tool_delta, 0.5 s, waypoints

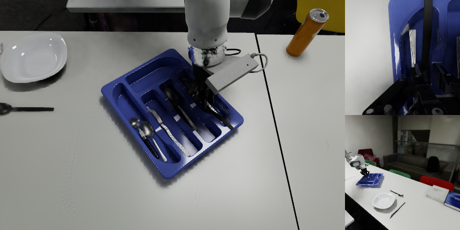R 106 565 329, 12 97 -21, -80 -2 -60, 23. Camera 610, 0 89 45, 100 -1 0

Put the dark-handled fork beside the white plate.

R497502517499500500499
